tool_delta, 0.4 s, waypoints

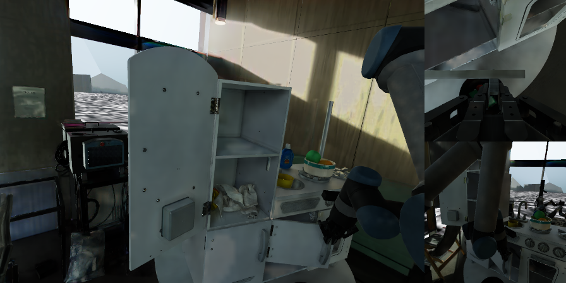R 459 462 644, 1 95 30, 100 0 -5, 13. Camera 780, 2 21 98, 100 -8 0

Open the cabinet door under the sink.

R470494490494497517487
